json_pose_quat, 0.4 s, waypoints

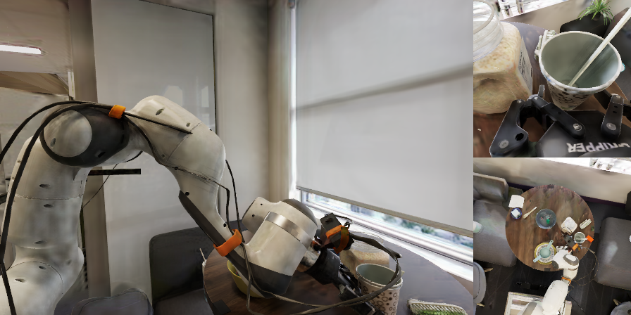R 657 -246 51, 65 -45 -61, -58 -82 -1, 85. Camera 171 -556 418, 44 89 -7, 90 -44 -2
{"arm": {"position": [0.657, -0.246, 0.051], "rotation": [0.131, 0.854, -0.272, 0.423], "gripper": 0.085}}

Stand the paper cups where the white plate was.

{"arm": {"position": [0.659, -0.247, 0.078], "rotation": [0.135, 0.853, -0.270, 0.425], "gripper": 0.079}}
